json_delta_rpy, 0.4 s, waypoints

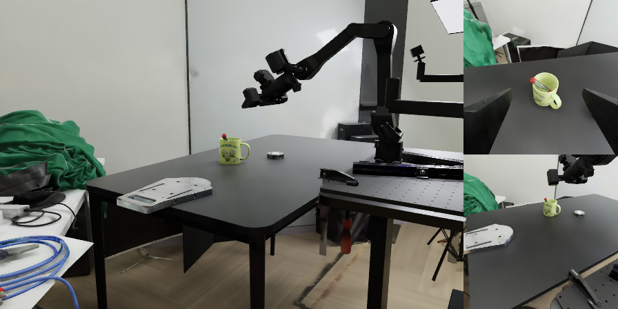R 473 2 235, 86 -19 -48, -20 -98 3, 86. Camera -250 1165 335, 56 -80 -20, -82 -57 0

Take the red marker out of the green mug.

{"arm": {"position": {"x": 120.9, "y": -17.9, "z": -111.7}, "rotation": {"roll": 0.4, "pitch": -7.3, "yaw": -4.9}}}
